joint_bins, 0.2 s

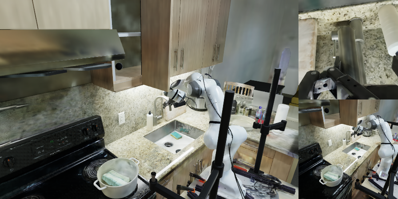R joints -27 33 -1 -95 39 159 -50, 722 -363 264, 58 -7 -81, 15 99 2, 77. Camera -334 938 977, 66 -66 -36, -71 -71 0

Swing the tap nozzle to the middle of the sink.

128 128 128 129 128 127 128 223
